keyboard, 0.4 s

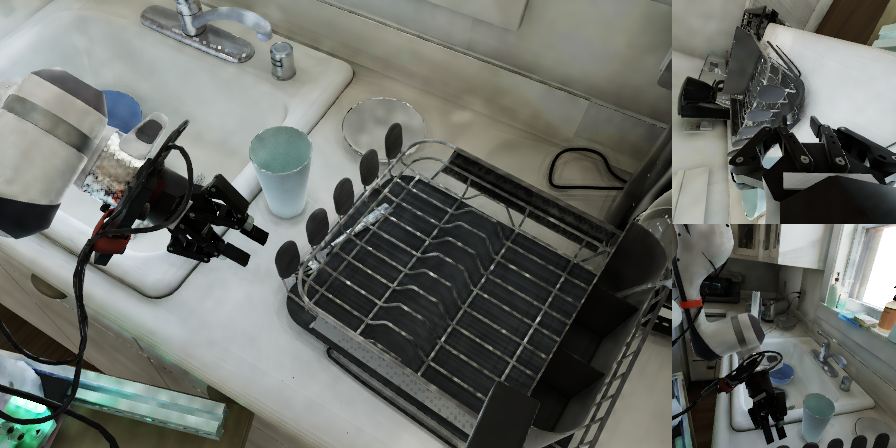R -115 679 420, 81 52 -25, -58 79 -21, 45. Camera 756, 0 83 56, 100 0 0

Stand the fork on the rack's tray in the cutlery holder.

> f1 x1
